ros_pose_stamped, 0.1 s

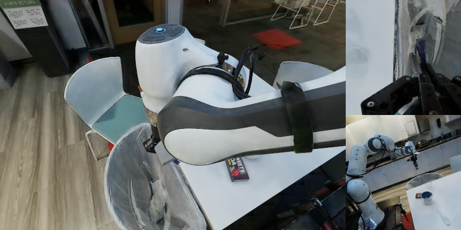R 514 466 215, -3 -3 -100, -5 100 -3, 5. Camera 294 569 662, 58 -30 -76, -44 -90 2
pose: {position: {x: 0.5140, y: 0.4657, z: 0.2148}, orientation: {x: 0.023, y: -1.000, z: 0.014, w: 0.013}}
gripper: {position: 0.0049}

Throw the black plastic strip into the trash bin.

pose: {position: {x: 0.5120, y: 0.4874, z: 0.1777}, orientation: {x: 0.018, y: -1.000, z: 0.003, w: 0.005}}
gripper: {position: 0.0000}
